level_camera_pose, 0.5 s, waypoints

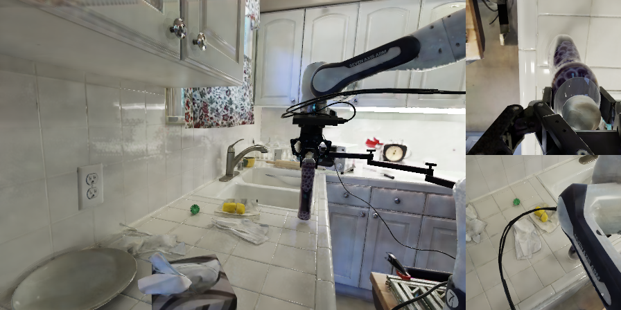R 276 161 837, 1 100 -2, -95 1 32, 45. Camera 575, 1 16 99, 100 -3 0
R569540459501600498405501532045

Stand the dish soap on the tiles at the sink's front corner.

R569545461501600500404501530006
